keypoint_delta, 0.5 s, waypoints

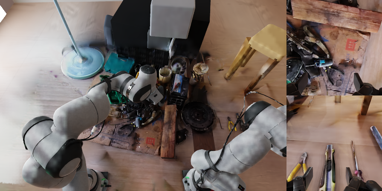R 749 1133 473, -3 67 75, 100 2 2, 67. L 16 917 473, 0 100 -8, 1 -8 -100, 89. Camera 1187, 0 84 54, 100 1 0

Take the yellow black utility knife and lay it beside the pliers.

R493422490480501500524499500 L500501500500498495500500504
